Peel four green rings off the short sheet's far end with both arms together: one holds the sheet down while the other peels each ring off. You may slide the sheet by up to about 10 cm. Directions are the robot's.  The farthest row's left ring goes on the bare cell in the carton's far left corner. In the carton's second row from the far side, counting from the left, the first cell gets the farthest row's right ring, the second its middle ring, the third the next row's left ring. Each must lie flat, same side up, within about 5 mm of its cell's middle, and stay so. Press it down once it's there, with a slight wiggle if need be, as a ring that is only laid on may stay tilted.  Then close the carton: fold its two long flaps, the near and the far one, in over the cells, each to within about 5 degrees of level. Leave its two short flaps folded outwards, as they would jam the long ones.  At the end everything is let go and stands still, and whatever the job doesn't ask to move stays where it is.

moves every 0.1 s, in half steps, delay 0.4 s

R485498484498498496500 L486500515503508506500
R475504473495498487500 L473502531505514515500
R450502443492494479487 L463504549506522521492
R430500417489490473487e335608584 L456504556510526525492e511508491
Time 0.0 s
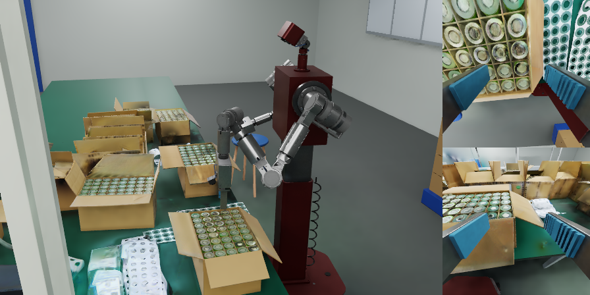C521 R500684792407535489489502599074e634651802 L501683599498600500492500600075e542654587

R423494408487488473485e289608559 L454504560510526525491e513508489
R420494412491490473489 L454504558510528525493
R435494405489490471486 L452502559510528525492
R450494400487490471489 L452502559510526525493
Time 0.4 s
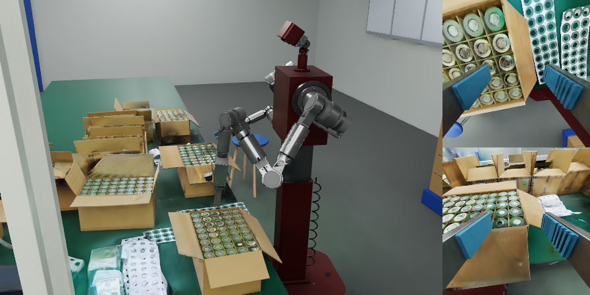C521 R491683782412544484486508599065e620661807 L494683606487599504504496600070e543654587

R472496399487494473489 L454502560509526527492
R488498398489498473492 L454504560509526527493
R513502395491500473490 L456504560510526525492
R527502390490504475492 L456502558510526525493
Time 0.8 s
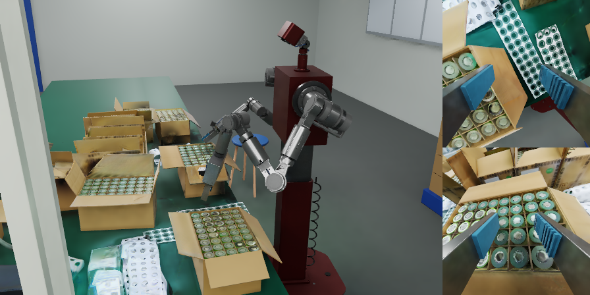C521 R477681761424559472481521596046e578678807 L484684618471594515525492597060e546657586

R545506388491504473491 L458506554510526525492
R557506389491504473493e475478427 L461512552510526525493
R563508390491504473492e480476438 L465518547510526525491
R561510392493504473494 L468522541509526527493
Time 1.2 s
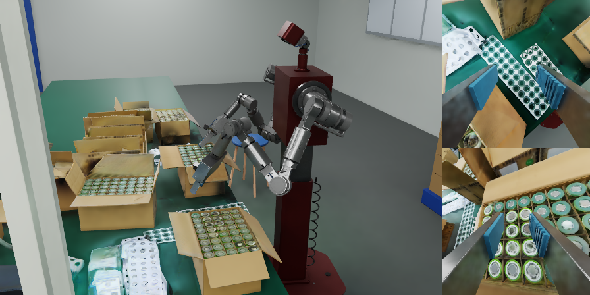C521 R476681738436569466485532593032e558677788 L474684631457586529545493589050e549660587

R564508388493504473491 L472532537504516521500
R564506388493504473493 L474540534501508514500
R564508388493504473492e425460486 L481546530499504514500
R559510391492504475494e410450493 L485554525497500512500
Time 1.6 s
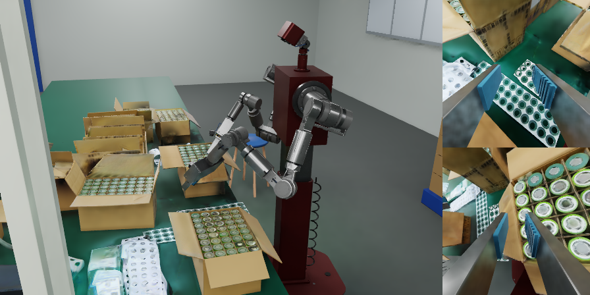C521 R487681714449577462494541591021e552672772 L466687642449574544563498577040e554664588

R554518403494502475500 L490564519497502512500
R549526412495502473500 L493570513497502512500
R541548430494506477491 L497572510497500512500
R531566447496508483492 L497570512499500512500
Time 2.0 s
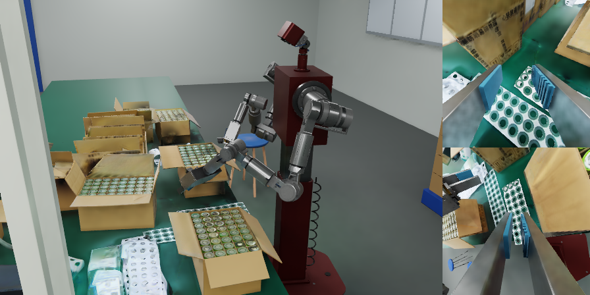C521 R501681688464583457506548588010e544664762 L461695648444568546567505574039e559669591

R521594470497512488500 L497556508499500508500
R513614487497512490500 L497540506497500506500
R508618501499512492500e517528528 L498518504
R505614507499512492500e511522527 L500504502
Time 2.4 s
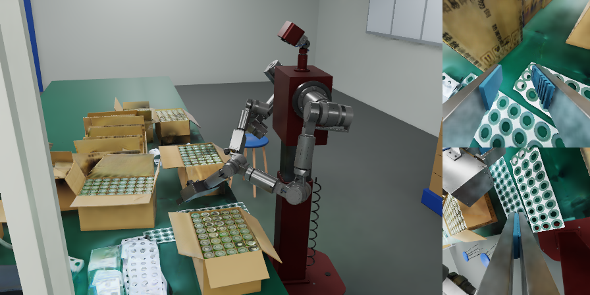C521 R510688670475585453515551585000e535657760 L459710651438564545567513573039e566673595

R501584508501510494500
R501554508501506494500
R501526506
R501512506
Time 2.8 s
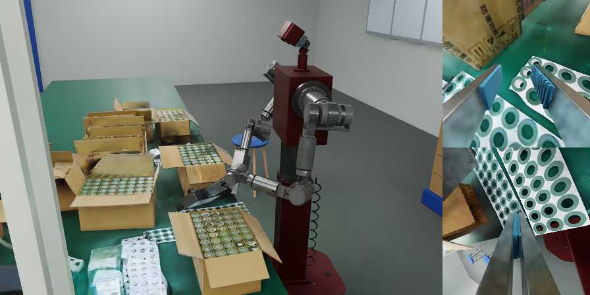C521 R513709666477585453524552582000e539661763 L459717652436563545567516573039e569675598

R499508506
R501508506
R501506506
R499506508
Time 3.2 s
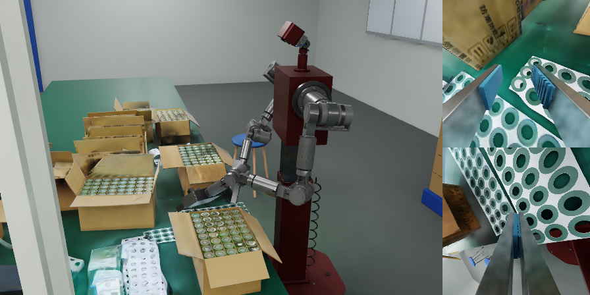C521 R513718666477585453527552581000e540663764 L459717652436563545567516573039e569675598

R500504504
R500504502
hold
hold
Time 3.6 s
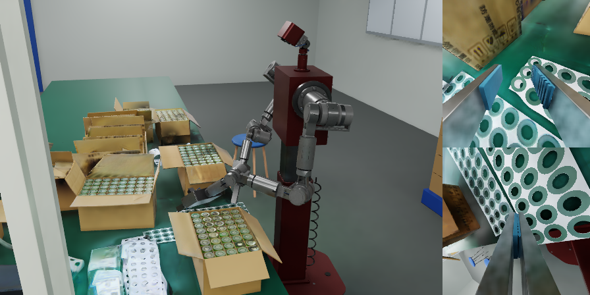C521 R513718666477585453528552581000e541663764 L459717652436563545567516573039e569675598

hold
R504522504 L500508500499500506500
R505542509 L502516502497500514500
R505546509 L502518502497500512500
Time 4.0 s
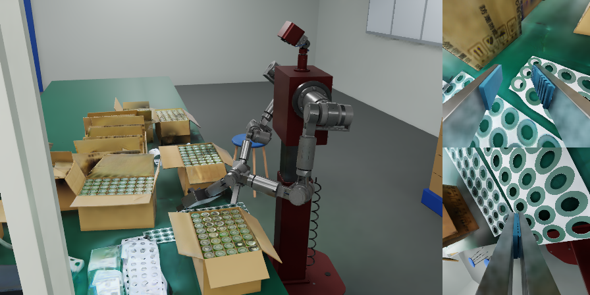C521 R513719666478586453528551581000e541663765 L459717652436563545567516573039e569675598

R505542507500500498500 L502516502499500508500
R502534504e491498505 L498512500
R500526500e488494503 L498510500
R498512500 L498504500
R500504502
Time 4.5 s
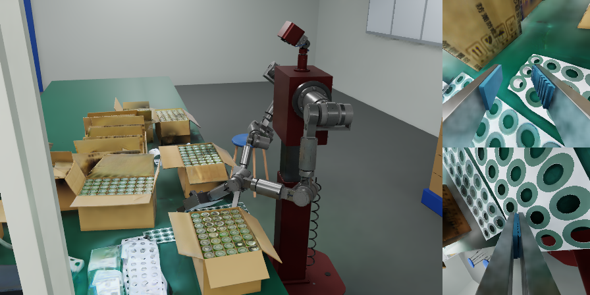C521 R514726668478586453529551581000e542665766 L459720653432558544565522572039e573677599

hold
hold
hold
L498506500
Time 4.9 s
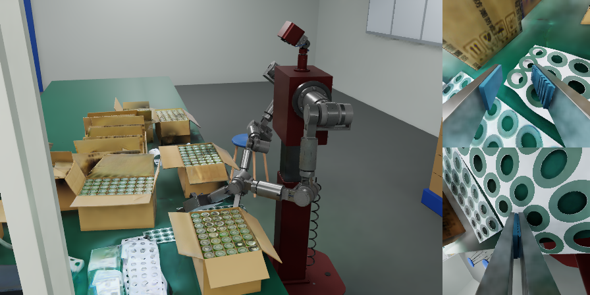C521 R515730667479586453529552581000e541665767 L459722652431558544565523572039e574677600

L496514500
L496514500
L496512500
L498508500500500498486
L498504500500500500486
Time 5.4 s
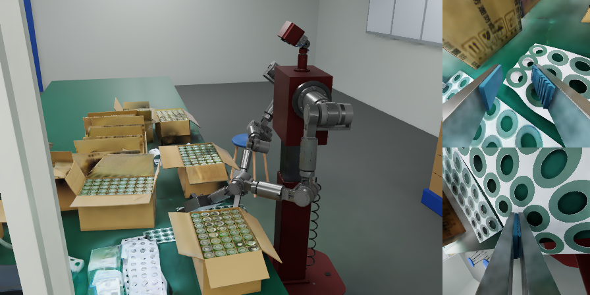C521 R515730667479586453529552581000e541665767 L459723652431558544565523572039e573677600

L498502500500500500493
hold
L504488500
L506476503
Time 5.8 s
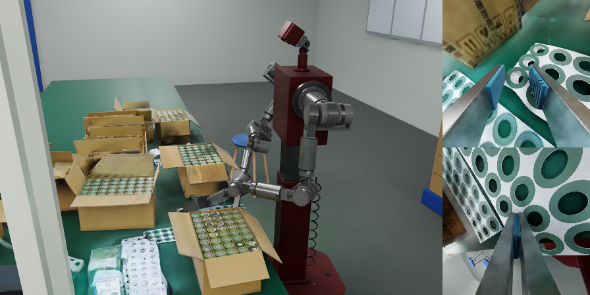C521 R515730667479585453529552580000e541665767 L458725653431558544565522573030e573677600

L508470503500500500506
L510466503
L506482501
hold
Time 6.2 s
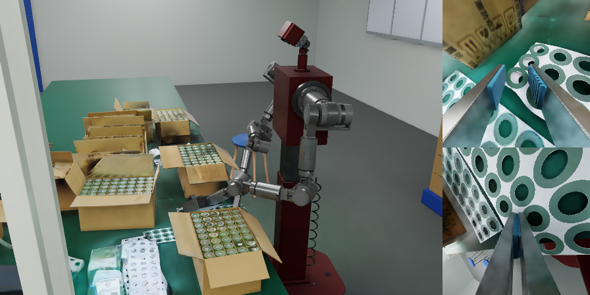C521 R514730667479585453529552580000e541665767 L458723653431558544565523572029e573677600

hold
hold
hold
L502480500500500496500
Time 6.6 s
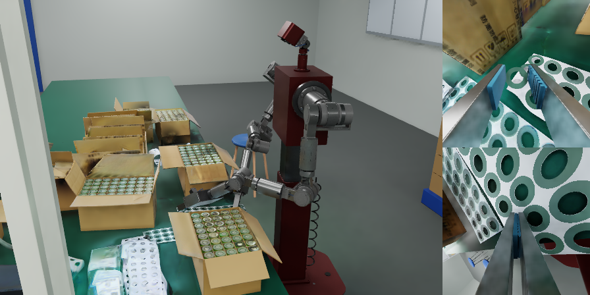C521 R514730667479585453529552580000e541665767 L459717654431557544565523572029e573677600

L504460500501500492500
L506444501503500488500
L506434503504500484500
L504430502504500484500
L504428502503500486500
L505434509503500486500
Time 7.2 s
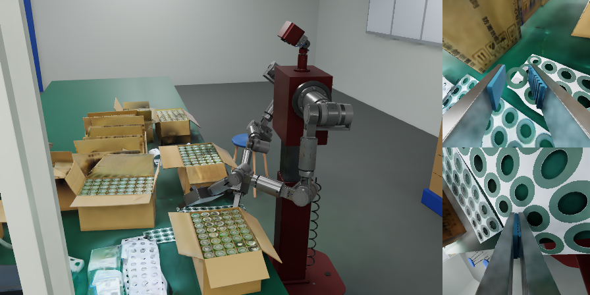C521 R514730667479585453529552580000e541665767 L460713653434561544566519573029e571676599

L505440515503500486500
L504446524505500486500
L503452534505500486500
L502462538503500492500
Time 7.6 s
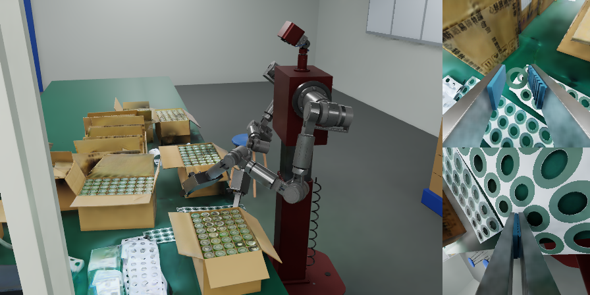C521 R514730667479585453529552580000e541665767 L462699653441567546567509573029e562672597

L500470542
L501478546500500502500
L503484553500500504500
L502488559
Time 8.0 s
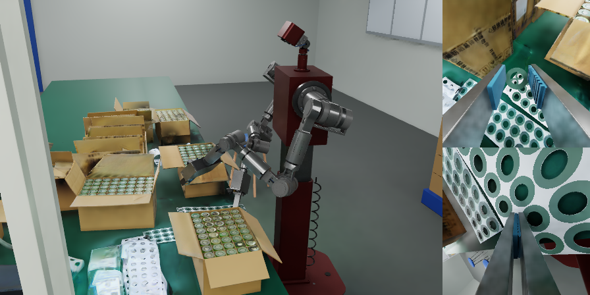C521 R514730667479585453529552580000e541665767 L462688659447570548567500574029e553668600

L502492564
L501494568500500504500
L501496570
L501498572
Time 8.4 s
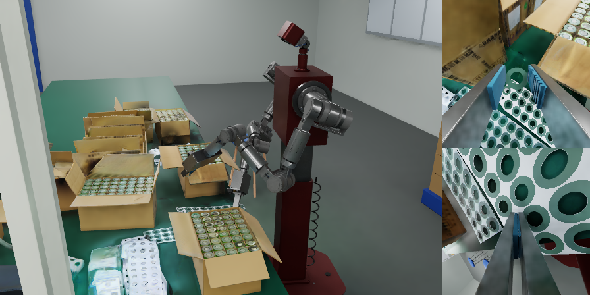C521 R514730667479585453529552580000e541665767 L463684670447570548567501574029e550667607

L501496572500500504500e481486526
L501496572e480484520
L499496570
L499496570500500504500
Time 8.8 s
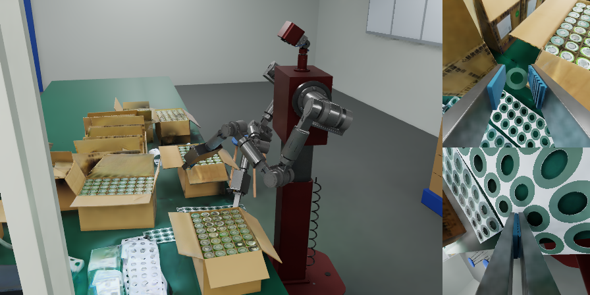C521 R514730667479585453529552580000e541665767 L463683684445569547567503574029e548666616

L501496570
L500506560e487486525
L497516548e489488513
L493524525
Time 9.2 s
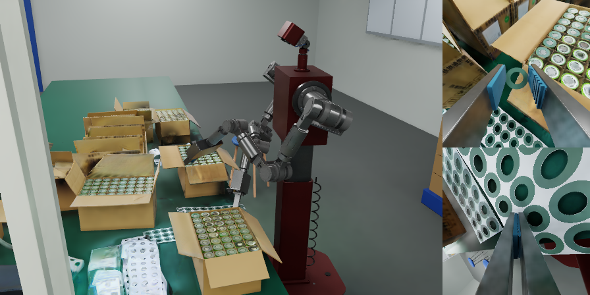C521 R514730667479585453529552580000e541665767 L463683699444568547567504574029e545664623

L493526513
L497514508
L500504502
hold
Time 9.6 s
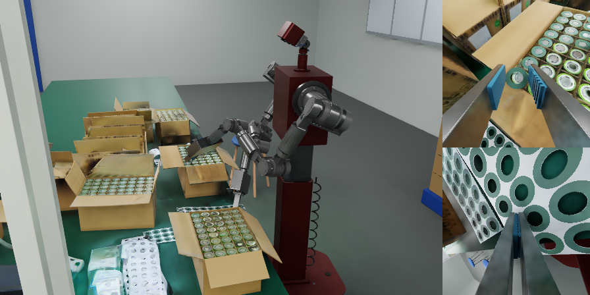C521 R514730667479585453529552580000e541665767 L463685710443568547567505574029e544661629

hold
hold
L500508504
L499514508
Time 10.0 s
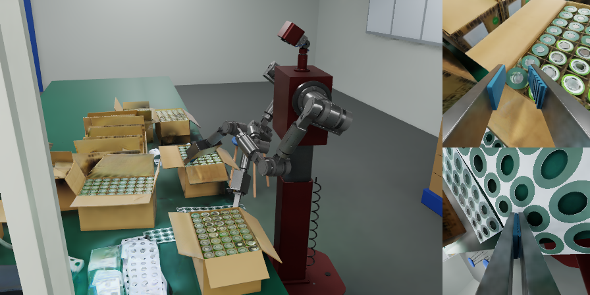C521 R514730667479585453529552580000e541665767 L462688711443568547567505574029e544661630

L499512506
L500510502
L500510500
L500510500
L500506500
hold
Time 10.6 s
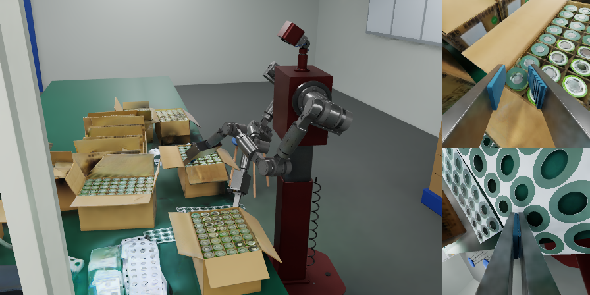C521 R514730667479585453529552580000e541665767 L462690712443567547567505574029e544662630

hold
hold
L500500500500500502514
L500500500500500502507
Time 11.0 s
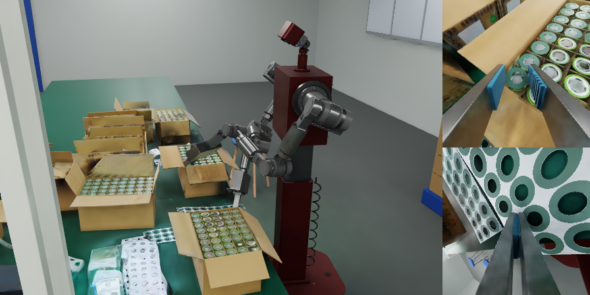C521 R514730667479585453529552580000e541665767 L462691712443567547567505574029e545662630

hold
hold
hold
hold
hold
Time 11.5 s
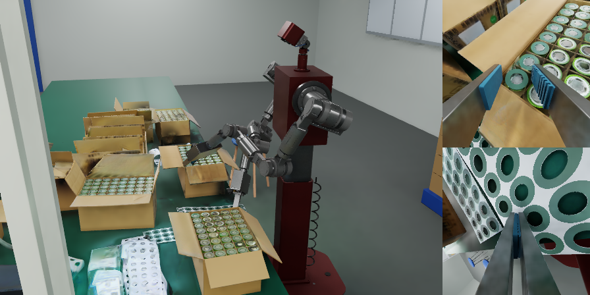C521 R514730667479585453529552580000e541665767 L462691712442567547567505574038e545662630

L500496500500508498500
L500490500502516496500
L500484500503526494500
L498480498503536494500
L496482498503528494500
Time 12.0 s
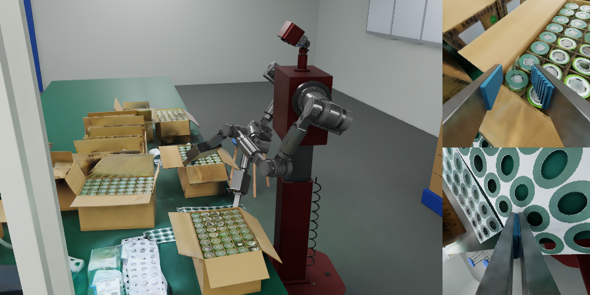C521 R514730667479585453529552580000e541665767 L462691713443567548568505573038e544662630

L496488498502516496500
L500490500502506498474
L500492500500500500474
L500504500500500500489
